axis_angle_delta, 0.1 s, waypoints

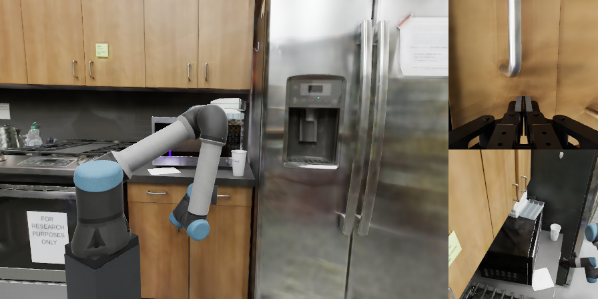R 576 15 -107, 83 38 -41, -37 -17 -91, 1. Camera -367 -577 300, 88 45 -13, 46 -89 3

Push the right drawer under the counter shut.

position: 0.2 -0.1 0.0; rotation: -0.52 -0.85 0.11 0.2; gripper: 0.0
